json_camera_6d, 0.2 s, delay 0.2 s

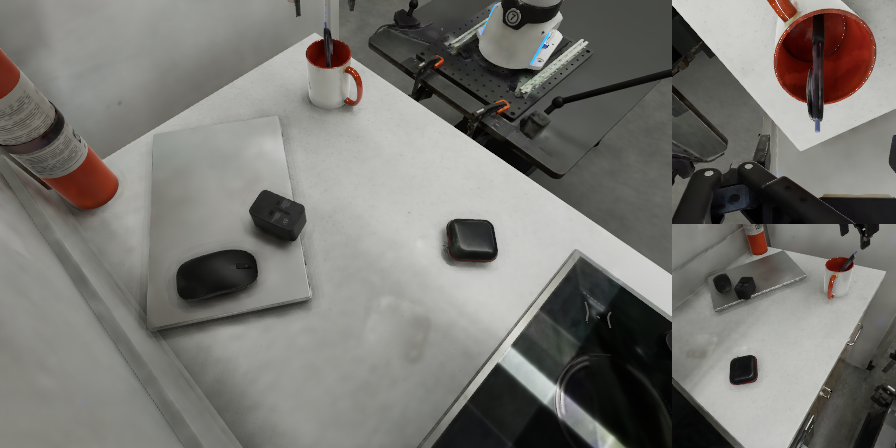R -20 -367 621, -7 19 98, -98 15 -10, 83. Camera 530, 0 -47 -88
{"arm": {"position": [-0.020, -0.367, 0.621], "rotation": [0.169, 0.969, -0.178, -0.983, 0.153, -0.102], "gripper": 0.083}}

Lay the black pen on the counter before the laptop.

{"arm": {"position": [-0.017, -0.361, 0.623], "rotation": [0.108, 0.970, -0.217, -0.994, 0.098, -0.053], "gripper": 0.083}}
